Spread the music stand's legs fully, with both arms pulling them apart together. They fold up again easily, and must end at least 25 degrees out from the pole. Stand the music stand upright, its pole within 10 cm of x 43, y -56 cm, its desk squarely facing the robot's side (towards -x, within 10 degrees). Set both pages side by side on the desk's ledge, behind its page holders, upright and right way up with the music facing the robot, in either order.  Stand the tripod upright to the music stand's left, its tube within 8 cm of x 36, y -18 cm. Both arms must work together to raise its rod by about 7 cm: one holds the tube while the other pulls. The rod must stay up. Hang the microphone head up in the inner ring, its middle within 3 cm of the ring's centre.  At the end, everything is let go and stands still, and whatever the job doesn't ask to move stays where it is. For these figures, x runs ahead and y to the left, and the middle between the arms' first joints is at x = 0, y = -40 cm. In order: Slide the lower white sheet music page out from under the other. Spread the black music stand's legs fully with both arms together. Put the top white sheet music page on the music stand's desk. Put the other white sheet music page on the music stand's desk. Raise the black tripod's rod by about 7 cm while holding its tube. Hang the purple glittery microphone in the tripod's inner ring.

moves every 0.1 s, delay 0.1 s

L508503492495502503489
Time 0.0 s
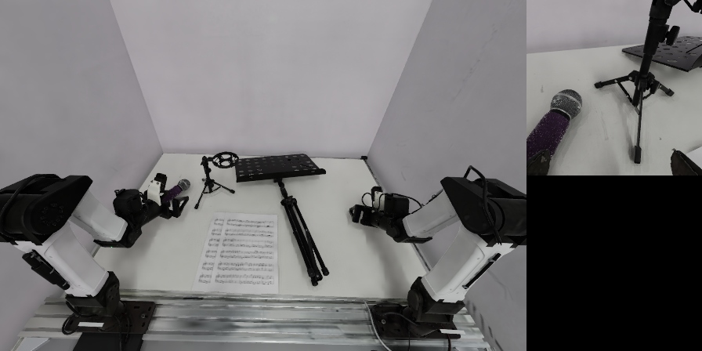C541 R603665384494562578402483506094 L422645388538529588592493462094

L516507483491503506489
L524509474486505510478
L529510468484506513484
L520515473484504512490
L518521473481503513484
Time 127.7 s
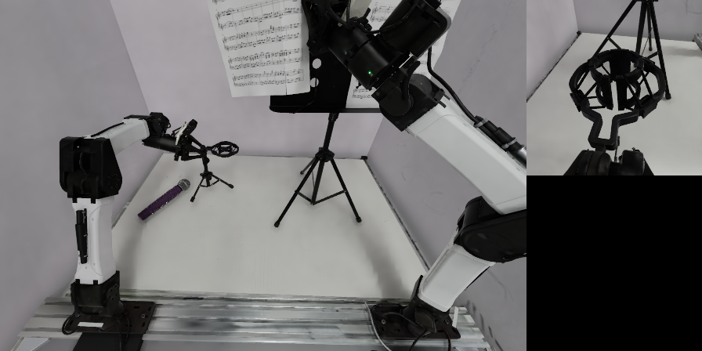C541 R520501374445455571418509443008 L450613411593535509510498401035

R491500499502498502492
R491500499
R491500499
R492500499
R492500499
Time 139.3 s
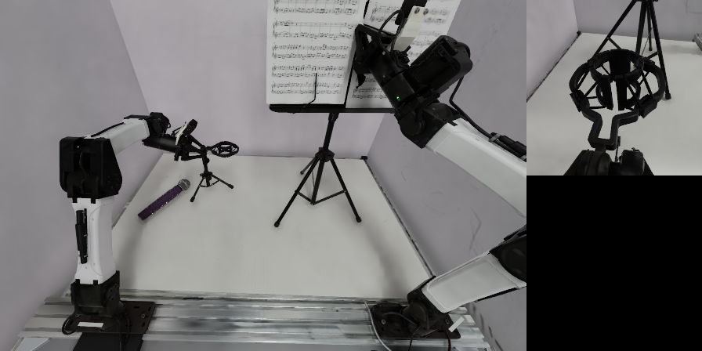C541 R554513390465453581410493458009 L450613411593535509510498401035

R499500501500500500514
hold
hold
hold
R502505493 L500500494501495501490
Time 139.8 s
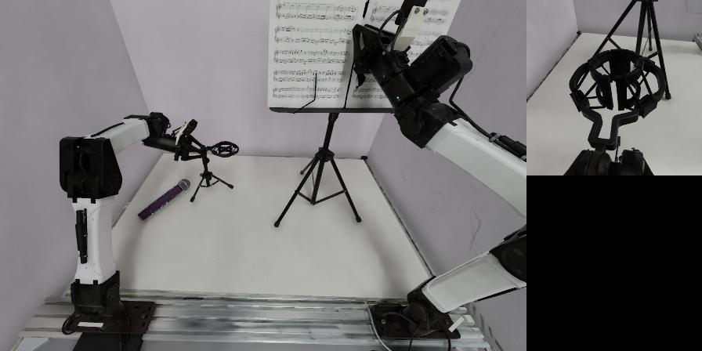C541 R554513390465453581410493458023 L450613411593535509510498401035

R506509486 L500501489501490501490
R510515476 L500500481502483501490
R515511467 L501488481507478502490
R510513462502500501500 L501479486511475502490
R504516462502499500500 L500478493513472502490
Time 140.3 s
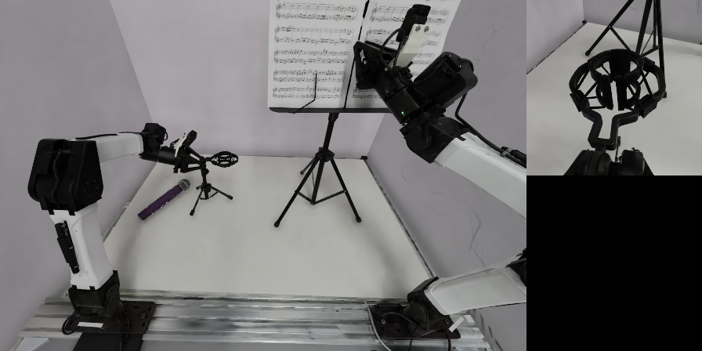C541 R557522383464457583410494458023 L451618399590537521525492404035

R499512474 L498483504511477502490
R493518481500499499500 L496490507509478502490
R487523485498500498500 L495493508508478502490
R482532483496499497500 L494497501507477502490
R481531480496499496500 L494493497507477502490
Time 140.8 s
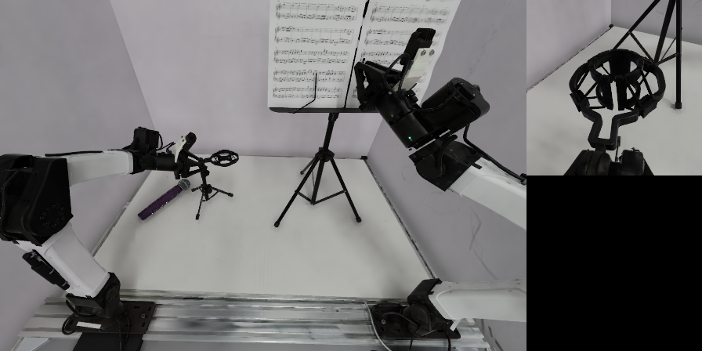C541 R551532373459461583411495454023 L451617394583538541545497411035

R484529480497500496500 L494487498509477501490
R485529481497501496500 L493486500510476501490
R491520488498501498500 L491488505509480501490
R490520489498502498500 L491489505509479501490
R489521488497501498500 L490489505509478501490
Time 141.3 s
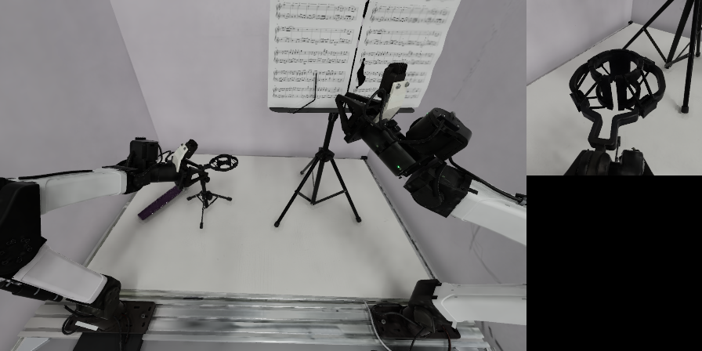C541 R544543365455469584412498452023 L453616388575539554559500419034

R483529482496500497500 L490491500509476502490
R489520487 L490488502509480501490
R490521489498501498500 L489487505510480500490
R489521489498501499500 L487489508510479500490
R484529484497500498500 L487492505510478500490
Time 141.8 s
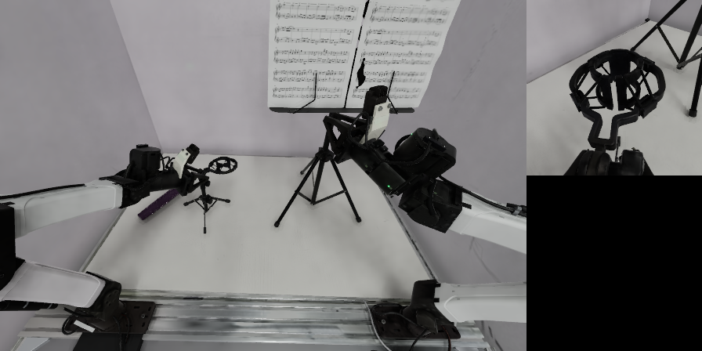C541 R538554359452477584413500450023 L453618384564540565571503429034

R487520487 L489490506510482500490
R488520492498501500500 L488489510510484499490
R487521496499501501500 L487490514511486498490
R480529495498499500500 L487494513510487498490
R473537497498498500506 L489497512510489498490
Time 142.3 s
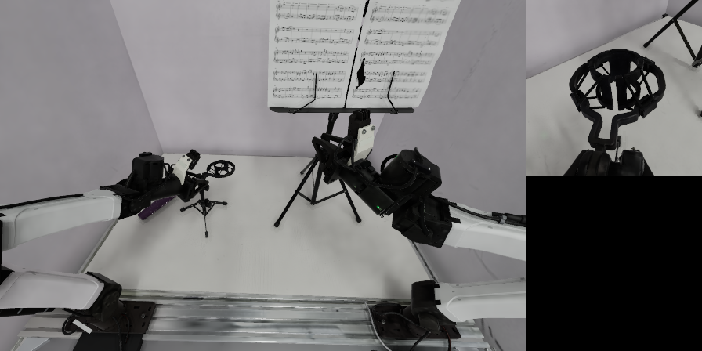C541 R531565353448482584415502447023 L452621381557542571577504436034

R472536500499498501506 L491497512510490498490
R472534502500498502500 L493496513510491498490
R482519502501499504500 L493494514510492498490
R482517501501498505500 L493494514509492498490
R481517500501498506500 L492497513508492499490
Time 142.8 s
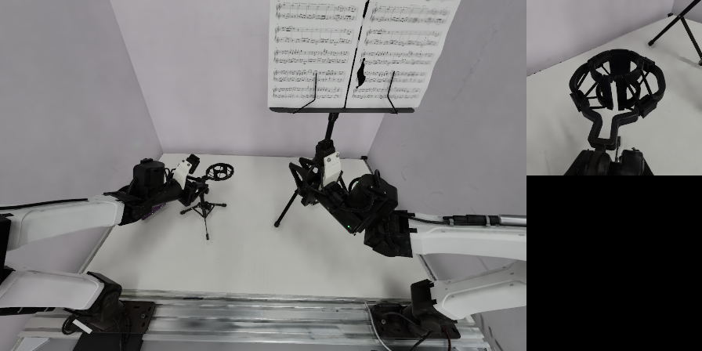C541 R521580353445487583416504445028 L452624381556540573578505437034

R475526500501497505500 L492499512508492499490
R480523501500498503500 L492499511507492499490
R481522501501497504507 L491498511506492499490
R481518500501497506507 L491497510506492500490
R475525500501496506505 L491498510505492500490
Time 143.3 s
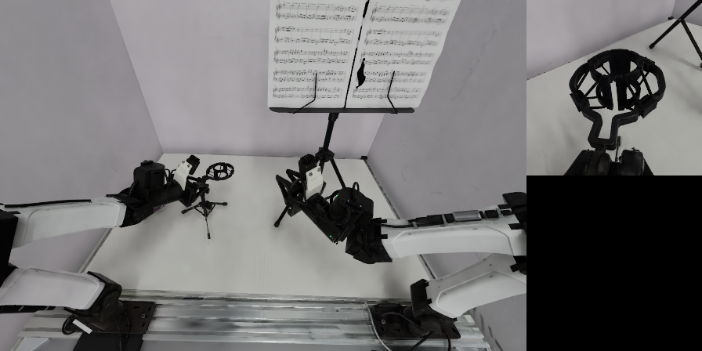C541 R513590354443487581418504443034 L452624382556538574578506438034

R480522499500497504500 L491497510505492500490
R480522499500497505500 L491497510505492500490
R481519499500497506500 L491497510505492500490
R475526499500496506500 L491497510505493500490
R480520499500496505500 L492497510505493500490
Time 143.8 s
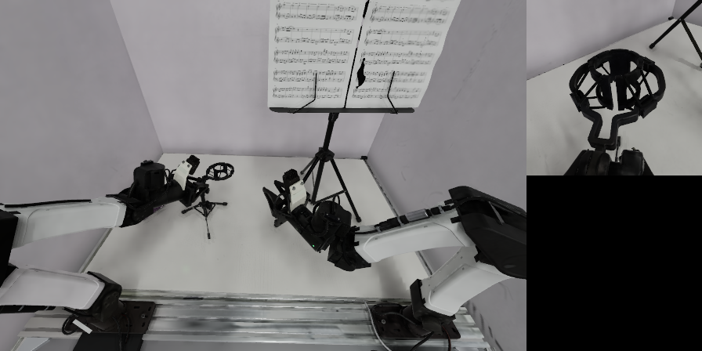C541 R504607354440492580420506441035 L452624382556538574578506438034

R479515500500496507507 L492497509505493500490
R477510500501496509507 L493497509505493500490
R470516500500495509500 L492497508505494500490
R475512499500495507500 L493497508505494500490
R474509501500495508500 L493497508504494500490
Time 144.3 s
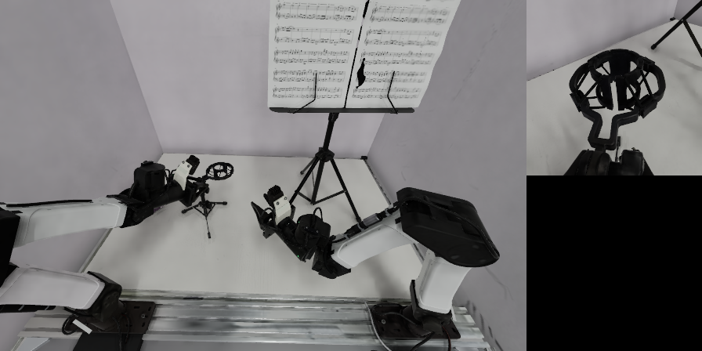C541 R497619354439494579421507439041 L452624382555537575579506439034

R471506504501494509500 L493497508504494500490
R464512507501493509500 L493497508504494500490
R461519510500492507500 L493497508504494500490
R461518514500492506500 L493497508504494500490
R461512517501492507500 L493497508504494500490
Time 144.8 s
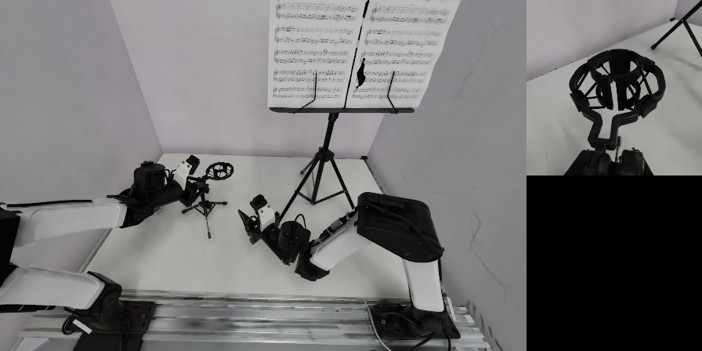C541 R486628356435494576424505435041 L452624382555537575579506439034

R472504514501493507500 L493497508504494500490
R474507516500493507500 L494497507504495500490
R472509518500493506500 L495496505503496500490
R463513521500492506500 L497496503502498500490
R473512516500494504500 L499496502
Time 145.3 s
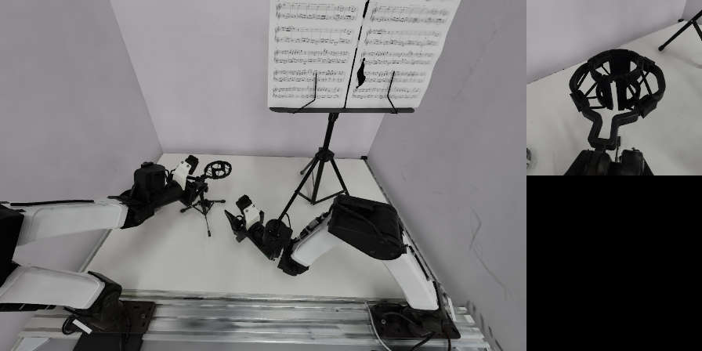C541 R474632362431490572428503431041 L450625384552536578581508442034

R474514516499494503500 L500496502
R475512516499494502500 L500496501
R471509519499494503500 L500496501
R475512519499495502500 L500496501
R482512514499496501500 L500496501
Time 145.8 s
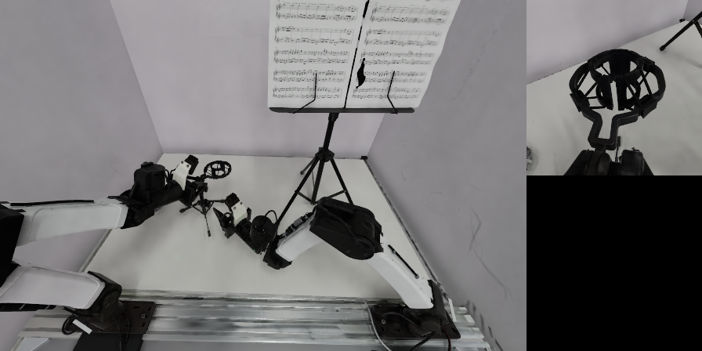C541 R464637368428489568431502428041 L450625384551536578581508443034

R485510512499496501500 L500496501
R487506511499496501500 L500496501
R488503512499497501500 L500496501
R490502512499498502500 L500496501
R491503512499498501500 L500496501
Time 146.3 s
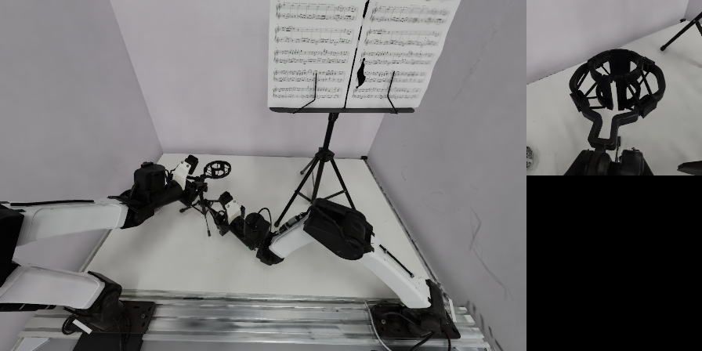C541 R460638370427489567432503427041 L450625384551536578582508443034

R491505511498498501500 L501496501
R491506512498497501500 L501496501
R493505511498498502500 L501496501
R495505509499498502500 L500496501
R497505507 L500496501
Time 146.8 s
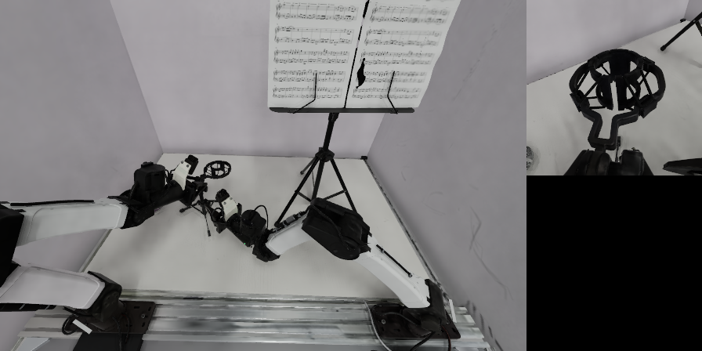C541 R458638372426489567433502426041 L450625384551536578582508443034

R498504505 L501496501
R498502505 L501496501
R498501505 L501496501
R498501505 L500496501
R498501505 L500496501
R498501505 L501496501
R499501505 L501497501
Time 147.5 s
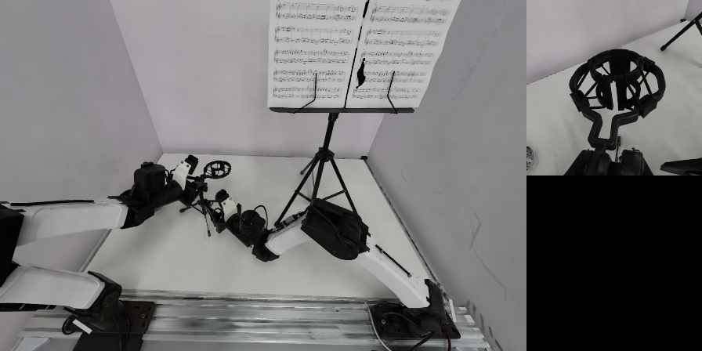C541 R457639372426490566433502426041 L450625384551536578582508443034

R500500504 L501497501
R500499502 L500496501
R499497500 L500496501
R499497499 L500496501
R499498499 L501496501
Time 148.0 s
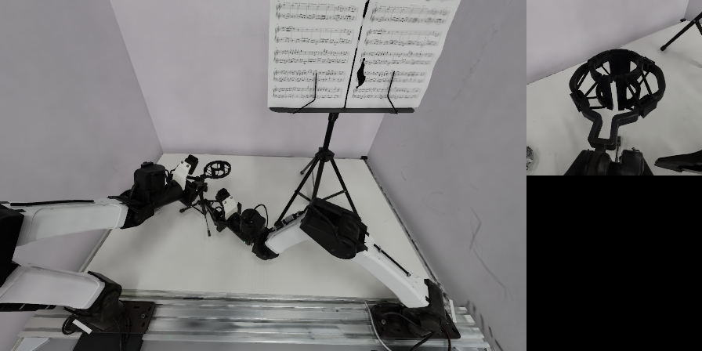C541 R457639374426489566434501425041 L450625384551536578582508443034

R500499499 L501497501
L501496501
L500497501
L500497501
L501496501
L501497501
L501497501
L500496501
L501497501
L501497501
L501496501
L500497501
L500497501
L500497501
L501497501
R493500504 L501494501502500499505
R485499509 L501492501
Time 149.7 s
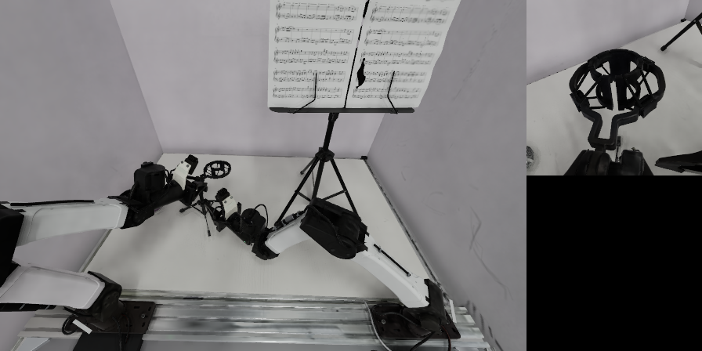C541 R457639374425488566434500425041 L450625384551536578582508443034

R478497515 L501492501
R474498519 L500493501
R477502519498500496500 L500493501
R480506519498500495500 L500493501
R484508516497500494500 L503493499
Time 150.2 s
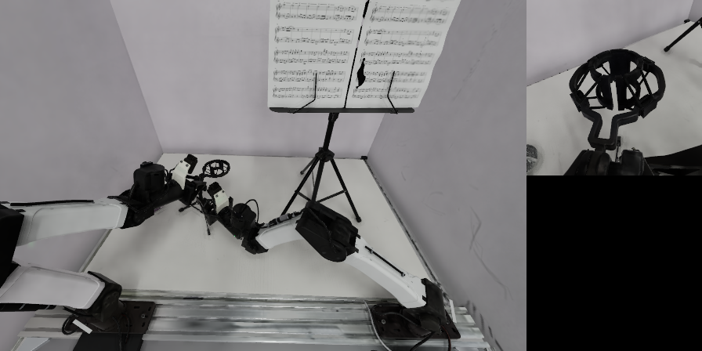C541 R448635379427484566433499425041 L448624385548535581584509446035

R486508514497499495500 L507493496500504499500
R491506508498499495500 L506494497500504499500
R494506503498498496500 L504494498
R496506501498498496495 L504494498
R497504500499498497495 L503494499
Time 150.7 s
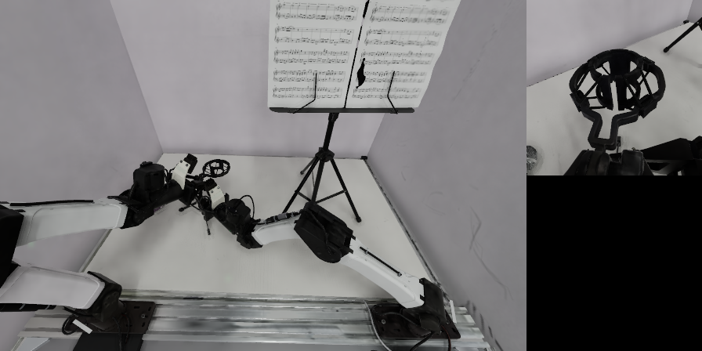C541 R446637382427487567433500426039 L449624384550535579582509444035

R497503500499498498495 L502495499
R497502501 L502495500
R498502501 L501495500
R497502500 L501495500
R498502501 L501494500
R498502501 L502494500
R497502500499499498495 L502494500
R498502501499499498495 L501494500
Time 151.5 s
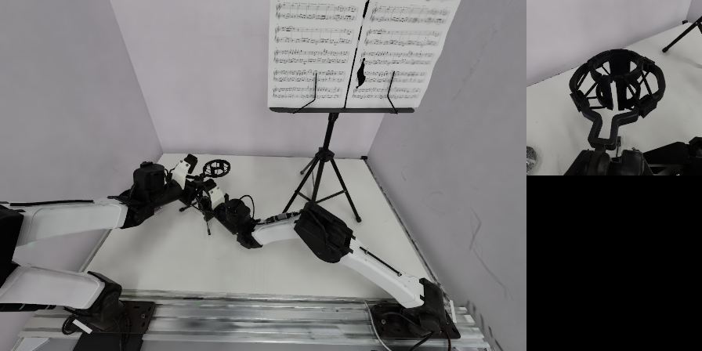C541 R446637382426487567433500426035 L449624384550535579582509444035

R497502500499499498492 L501495500
R497501500499499498494 L501495500
R497501499 L501494500
R497500500 L501494500
R497500500 L501494500
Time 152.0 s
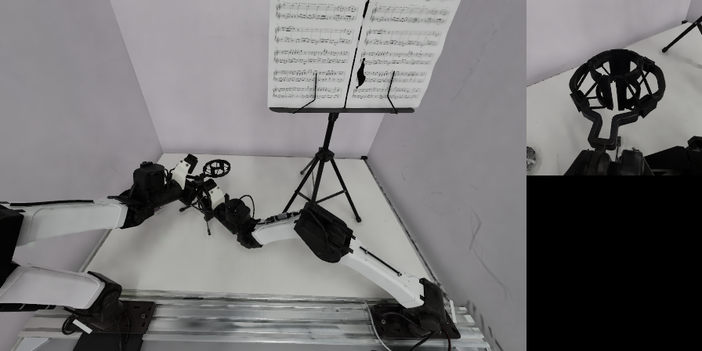C541 R446637383426488567433500426027 L449624384551535579582508444035

R497500500 L501495500
R497500499499498499495 L501495500
R497500499500498499495 L501495500
R497500499500499499490 L501494500
R498499500500499499490 L501494500
R498499500500499499490 L501495500
R498501500499499499492 L501496500
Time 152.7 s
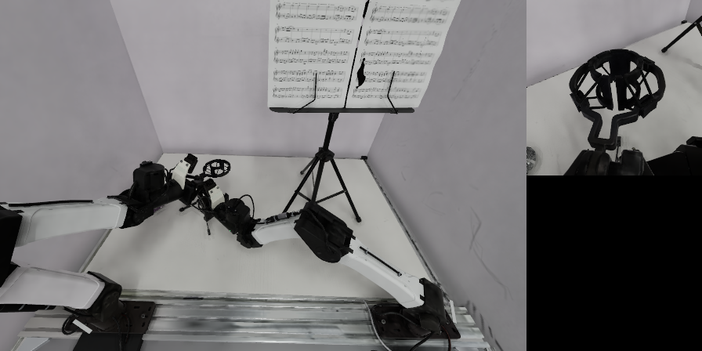C541 R445637383426488566433500426017 L449624384551535579582509443035

R498501500499499499495 L501496500
R498501500499499499495 L501496500
R498505500499499499505 L501493500
R498509500 L501489500
R499515500 L501485500
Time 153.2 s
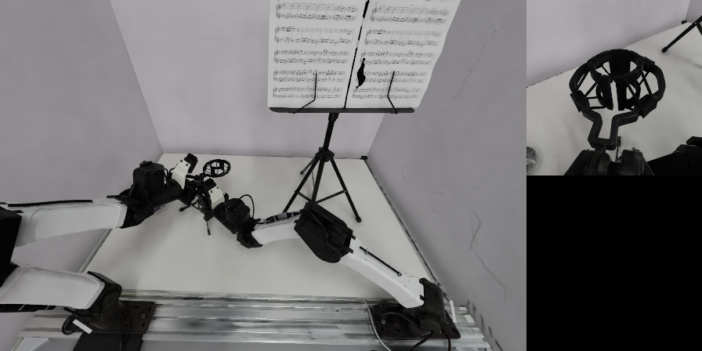C541 R445636383426488566433500425017 L449623384550535579582509443035

R499522500 L501481500
R500529500 L502479500
R500535500499500496500 L502476500
R501538501498501493500 L502477501502500497500
R501541501497501492500 L503475501503500497500
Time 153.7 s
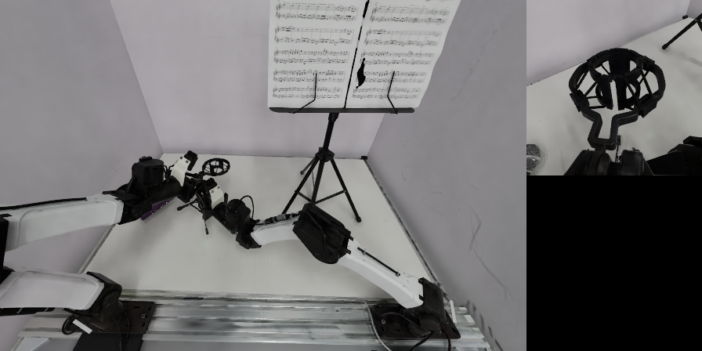C541 R445635382426480564435497424017 L449621384550539578582509443035

R501542502497501490500 L503473502504500496500
R501543503496502490500 L503470503505500496500
R501544503496502490500 L503470503506500495500
R501544503496502489500 L503469504506500495500
R502544504495502489500 L503469504506500495500
